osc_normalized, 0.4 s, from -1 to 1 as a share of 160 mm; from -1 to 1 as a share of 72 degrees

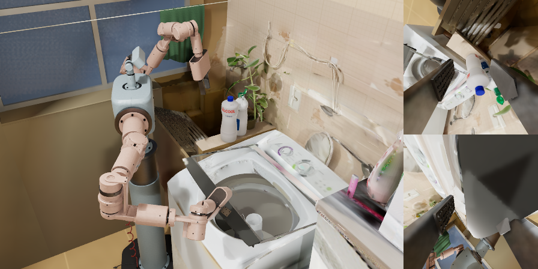R 345 -538 563, 40 67 -62, -67 -25 -70, 54. L 356 38 781, 17 0 -98, 47 88 8, 56. Camera 115 -1554 1603, 11 82 -56, 99 -14 0

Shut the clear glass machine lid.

[-0.038, -0.049, -0.288, 0.004, 0.005, -0.001, -0.27, -0.012, -0.044, 0.053, -0.015, 0.001, 0.004, -0.35]
